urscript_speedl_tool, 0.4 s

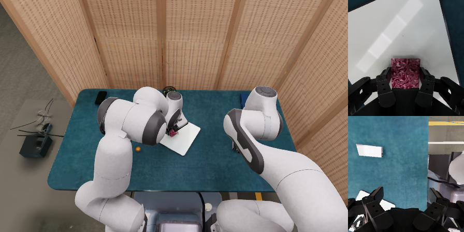R 314 843 444, -1 100 -6, -6 -7 -100, 85. L 19 1107 662, -1 100 -1, -79 -1 -61, 52. Camera 1136, 2 82 57, 100 -3 0

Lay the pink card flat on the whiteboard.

speedl(in_tool([0.000, 0.000, 0.000, 0.00, 0.00, 0.00]), a=5) # right
rq_move(0) # right
speedl(in_tool([-0.002, -0.001, -0.001, 0.00, 0.00, 0.00]), a=5) # left
rq_move(218) # left
